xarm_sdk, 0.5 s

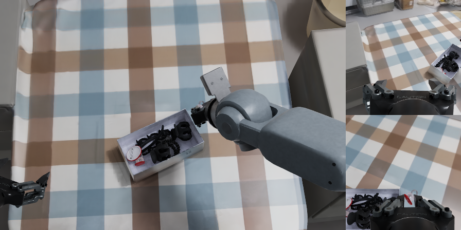R 560 -100 99, 44 18 -88, 40 -92 1, 21. L 397 258 230, 62 -25 -75, -37 -93 0, 90. Camera 110 -14 1171, 38 -2 -93, -5 -100 0
right.set_servo_cartesian([560.4, -99.6, 99.5, 179.5, -28.3, 23.8])
right.set_gripper_position(177)
left.set_servo_cartesian([397.2, 257.5, 230.3, 179.8, -41.7, -21.5])
left.set_gripper_position(756)

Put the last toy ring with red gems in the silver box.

right.set_servo_cartesian([477.1, 34.4, 98.3, 180.0, -28.2, 49.5])
right.set_gripper_position(0)
left.set_servo_cartesian([397.0, 257.4, 230.1, 179.8, -41.7, -21.5])
left.set_gripper_position(758)
